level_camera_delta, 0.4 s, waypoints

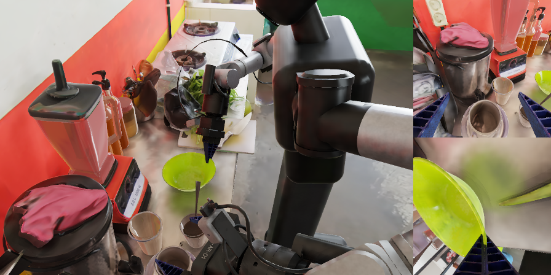R -3 757 775, -22 79 -57, 60 57 56, 3. L -58 520 322, -81 28 52, 54 1 84, 103. Camera 823, -1 64 76, 100 1 0

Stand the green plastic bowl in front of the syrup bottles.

R431501556500530501497
